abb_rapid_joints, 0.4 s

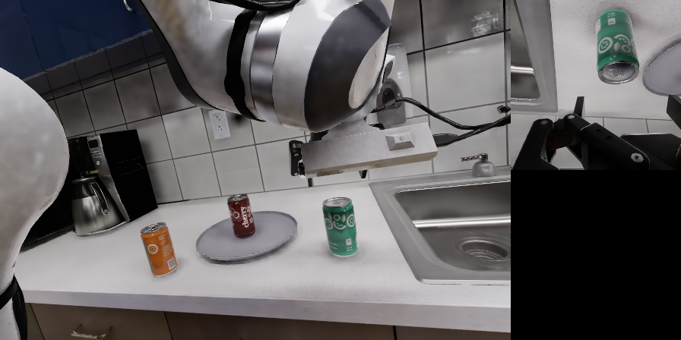R joints 30 -46 -84 -157 -36 166 -39, 413 -253 156, 63 13 -76, -21 98 -1, 87. Camera -41 -276 275, 92 35 -17, 31 -93 -19
MoveAbsJ [30.5,-46.0,-83.9,-157.4,-35.6,166.1,-39.0], vmax, fine, tool0;
g_MoveTo 87.1;

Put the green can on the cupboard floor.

MoveAbsJ [36.6,-43.2,-90.2,-156.7,-35.9,170.8,-39.4], vmax, fine, tool0;
g_MoveTo 87.4;
